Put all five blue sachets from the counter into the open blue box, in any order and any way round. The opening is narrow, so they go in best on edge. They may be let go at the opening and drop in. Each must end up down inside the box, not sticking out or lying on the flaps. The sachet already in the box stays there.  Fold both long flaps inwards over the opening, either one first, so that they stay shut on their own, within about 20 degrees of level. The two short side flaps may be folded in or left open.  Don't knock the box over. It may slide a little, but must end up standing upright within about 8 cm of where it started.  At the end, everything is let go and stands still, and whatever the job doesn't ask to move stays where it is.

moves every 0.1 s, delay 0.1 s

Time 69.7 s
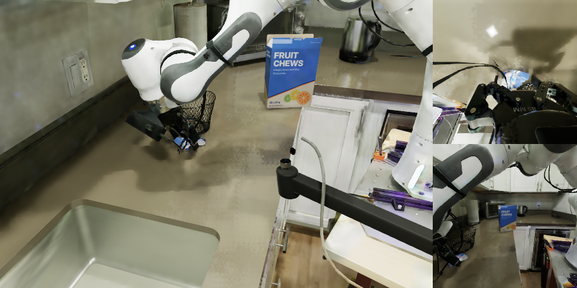C531 R478633473530591528430500572087e565517447

hold
hold
hold
hold
hold
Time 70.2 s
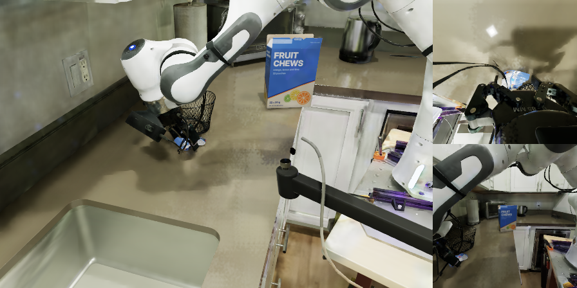C531 R478633473530591529430500571087e565517447

hold
R501500500500501500460
R501500500500501500460
R501500500500500500460
R501500500500500500460
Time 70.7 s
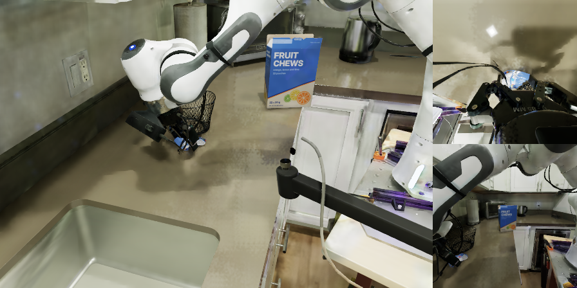C531 R478634473530591529430500572071e565517447

R501500500500500500460
R502501499500500500460
R502502499500500500460
R501501499500500500460
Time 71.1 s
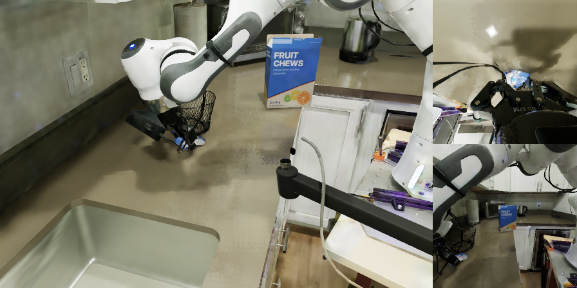C531 R478633473529591529430500572056e565517447

R501501499500500500460
R501502499
R501501499
R501501499
R501502499
R501498497
R501494494
R503485490
R505477486501499500490
R515465486503498500490
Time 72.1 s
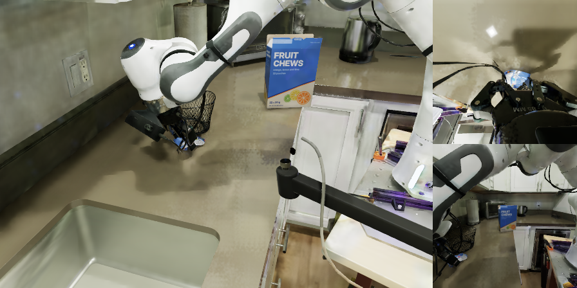C531 R478632471529591529430500571056e566515446

R525455487504497499490
R537452495507495498490
R546452503509494498490
R553455513512492498490
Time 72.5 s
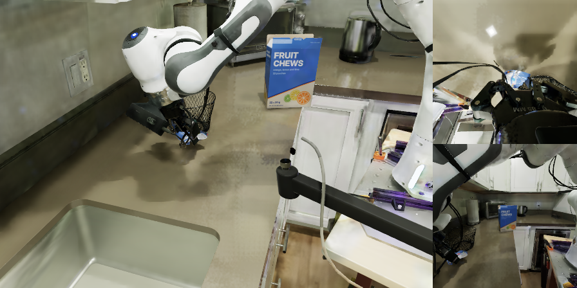C531 R481624467528591531428498570056e570508443

R556458518513491498490
R558457525515489498490
R560456529516487498490
R562452538519485498490
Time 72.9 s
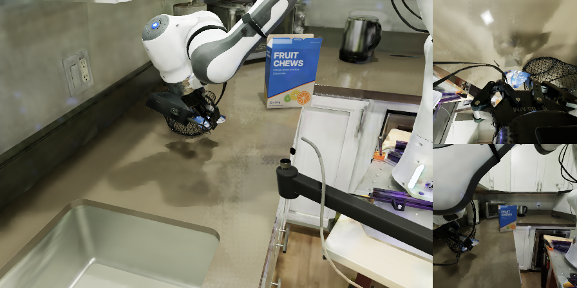C531 R497611474528584546422492562056e583494441

R564449543520484497490
R565447548521483496490
R564446551522483495490
R562446552522483494490
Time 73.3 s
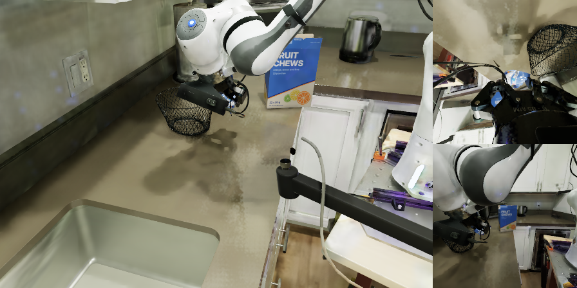C531 R515598488525571566413485548056e598483439

R561446552522483494490
R560445552523484492490
R560444552523485491490
R560442554524486490490
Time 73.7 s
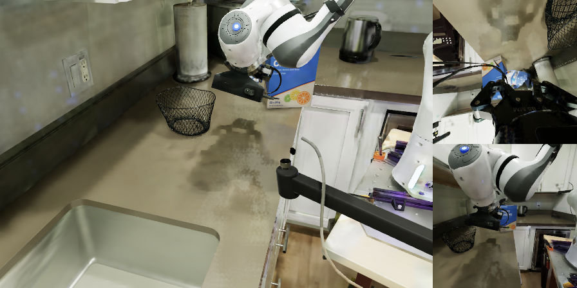C531 R532585504519554582406484531056e614476439

R558442555524487490490
R557441556525488489490
R556441557525489488490
R555441557525490488490
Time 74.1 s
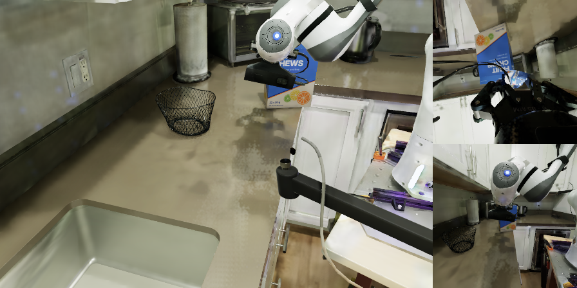C531 R548572521513532594402488518056e628473438

R554441557525491487490
R545447555521493488490
R536453553518495489490
R522463546514496491490
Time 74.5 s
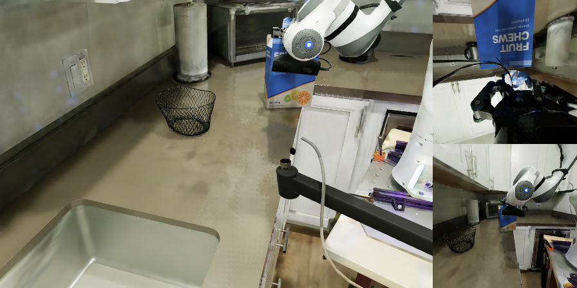C531 R564561538510512599401495510056e639473438

R510470541511497493490
R501478531507497495490
R495483524505497496490
R491486517504497497490
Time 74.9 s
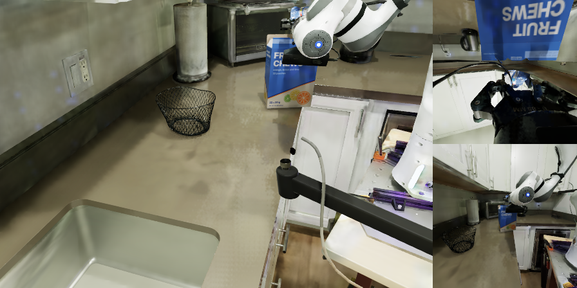C531 R569556547509505599400498509056e641473438

R489487514503498497490
R488488511503498497490
R488488511503498497490
R489488510503498497490
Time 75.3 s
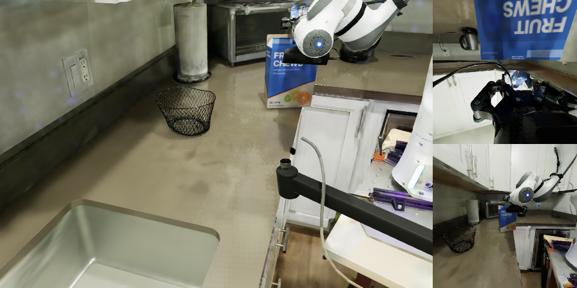C531 R569556548509504599400498509056e641473438

R489488510503498498490
R491489509502498498490
R494493506
R497496503
